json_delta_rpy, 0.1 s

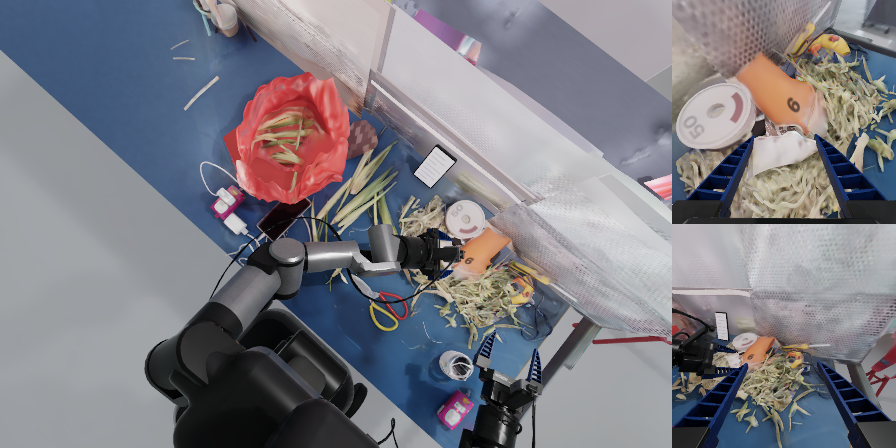R 432 -320 223, 92 26 -28, 27 -96 -2, 102. L 537 -94 51, 50 -59 -63, -77 -64 0, 84. Camera 261 118 1230, 11 8 -99, 65 -76 1

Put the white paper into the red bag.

{"left": {"position": {"x": -1.7, "y": 3.3, "z": 5.4}, "grip": 0.79}}
